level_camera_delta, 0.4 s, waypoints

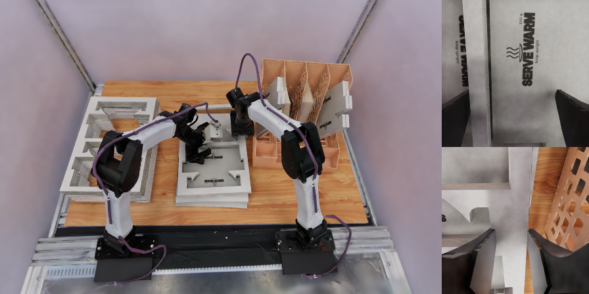R 95 872 545, -1 96 29, 100 -1 5, 34. L -59 887 481, 60 80 0, 6 -4 -100, 83. Camera 936, 1 87 49, 100 -2 0

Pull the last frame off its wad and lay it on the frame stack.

R500502500500500502466 L510486524504500496501
